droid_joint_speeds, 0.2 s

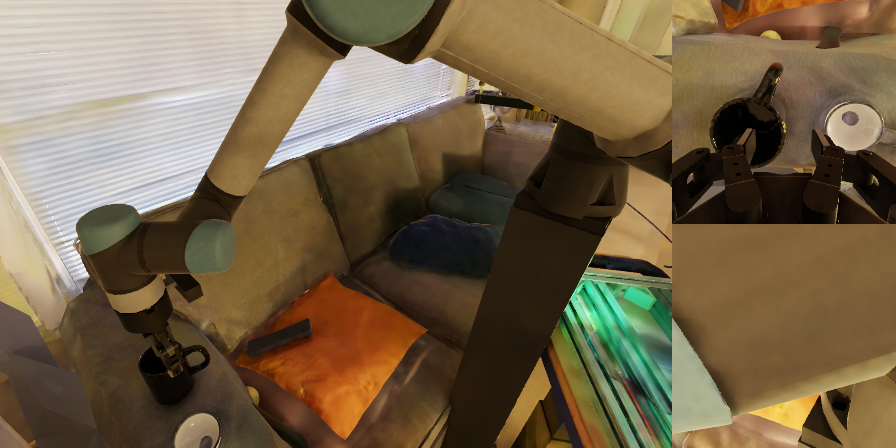R joints -134 -21 76 -144 -90 136, 411 610 368, -1 0 -100, -100 0 1, 51. Camera -75 672 907, 59 -60 -55, -72 -70 0

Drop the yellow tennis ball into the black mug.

[0.01, -0.11, 0.06, 0.05, -0.03, 0.01, 0.09]
